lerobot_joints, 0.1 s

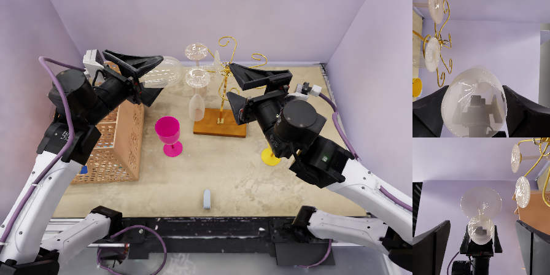R joints 54 59 66 -8 37 90, 264 -60 438, 95 30 -1, -1 -1 -100, 87. L joints -17 58 66 -9 19 -90, 297 119 439, 81 -59 -2, 2 0 100, 68. Camera -112 9 859, 48 0 -88, 0 -100 0
{"right_j1.pos": 54.3, "right_j2.pos": 58.8, "right_j3.pos": 66.3, "right_j4.pos": -7.6, "right_j5.pos": 36.9, "right_j6.pos": 89.7, "right_grip.pos": 100, "left_j1.pos": -17.4, "left_j2.pos": 57.7, "left_j3.pos": 66.2, "left_j4.pos": -9.0, "left_j5.pos": 18.8, "left_j6.pos": -90.3, "left_grip.pos": 78}

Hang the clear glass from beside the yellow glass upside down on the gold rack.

{"right_j1.pos": 52.8, "right_j2.pos": 58.5, "right_j3.pos": 66.7, "right_j4.pos": -8.4, "right_j5.pos": 35.2, "right_j6.pos": 89.7, "right_grip.pos": 100, "left_j1.pos": -20.2, "left_j2.pos": 57.5, "left_j3.pos": 65.7, "left_j4.pos": -8.4, "left_j5.pos": 19.1, "left_j6.pos": -90.1, "left_grip.pos": 58}
